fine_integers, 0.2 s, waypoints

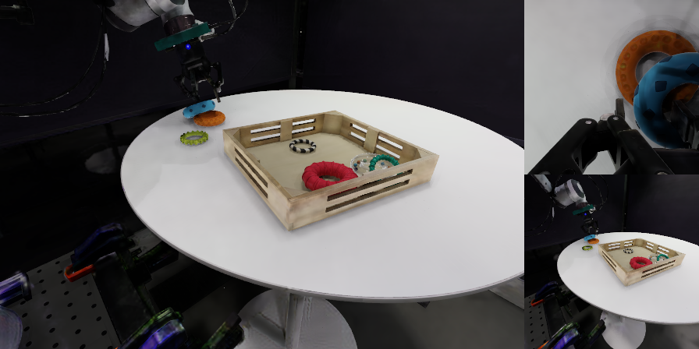R 566 346 48, 6 -42 -91, -79 54 -30, 49. Camera 177 -329 267, 56 64 -52, 75 -66 -1
56563,34591,4820,13144,-26355,6180,4916

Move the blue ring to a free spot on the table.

56110,34216,4644,13114,-26376,6063,4922
